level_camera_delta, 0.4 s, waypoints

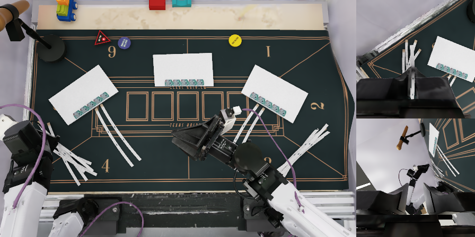R 6 593 28, -81 22 54, -1 92 -39, 45. L -422 738 26, -54 75 38, 54 -4 84, 8. Camera 813, 1 99 12, 100 -1 0

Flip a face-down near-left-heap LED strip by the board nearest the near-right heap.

L587483578541511461492
